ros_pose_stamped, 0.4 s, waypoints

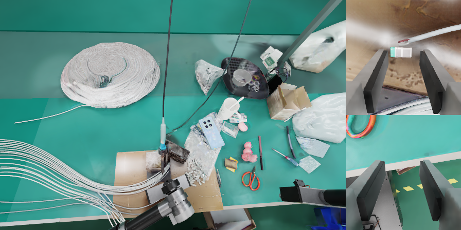R 396 -389 111, 1 -1 -100, -16 -99 0, 27. L 447 71 16, 0 1 -100, -30 95 1, 25. Camera 430 90 773, 44 -8 -89, -6 -100 6
right_pose: {position: {x: 0.3962, y: -0.3885, z: 0.1111}, orientation: {x: 0.997, y: -0.082, z: 0.004, w: 0.003}}
right_gripper: {position: 0.0266}
left_pose: {position: {x: 0.4466, y: 0.0712, z: 0.0158}, orientation: {x: 0.154, y: -0.988, z: -0.006, w: 0.001}}
left_gripper: {position: 0.0246}

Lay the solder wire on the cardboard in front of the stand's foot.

right_pose: {position: {x: 0.4032, y: -0.2843, z: 0.0819}, orientation: {x: 0.940, y: -0.341, z: 0.002, w: 0.000}}
right_gripper: {position: 0.0163}
left_pose: {position: {x: 0.4172, y: 0.0889, z: 0.0508}, orientation: {x: 0.154, y: -0.988, z: -0.001, w: 0.001}}
left_gripper: {position: 0.0819}
